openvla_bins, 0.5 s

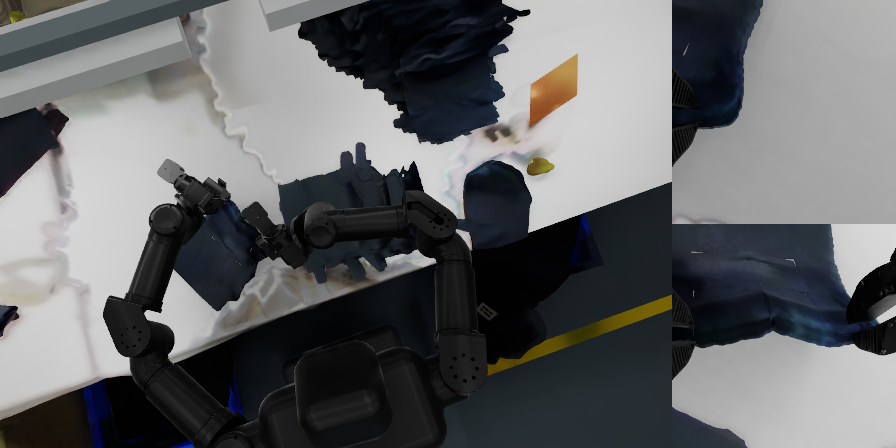R -197 38 1341, -39 -6 92, 70 -67 25, 9. L -315 -67 1359, 6 3 100, 59 -81 -1, 9. Camera 1432, 0 -18 -98

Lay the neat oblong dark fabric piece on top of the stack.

143 132 81 130 129 185 0 174 109 86 144 153 184 0
